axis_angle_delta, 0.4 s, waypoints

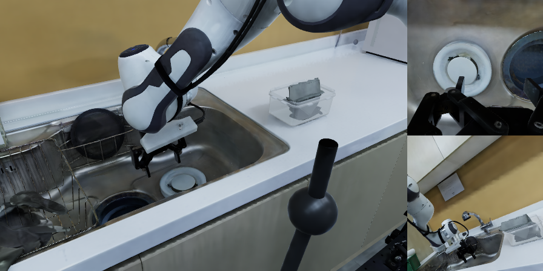R 644 179 212, -1 -14 -99, 3 99 -14, 88. Camera -5 475 759, 71 -47 -53, -55 -83 0

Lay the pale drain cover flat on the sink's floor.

done
